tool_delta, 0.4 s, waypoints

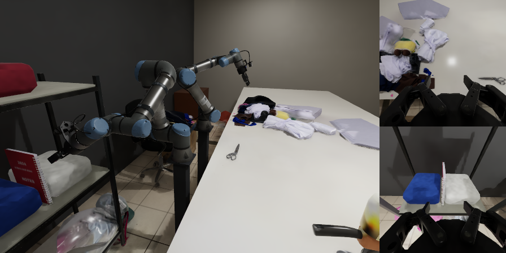R -582 428 769, -78 56 29, 31 -5 95, 88. L 507 245 1685, 45 88 -15, -34 1 -94, 88. Camera 665, 0 35 94, 100 0 0

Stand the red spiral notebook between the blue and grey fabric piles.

done
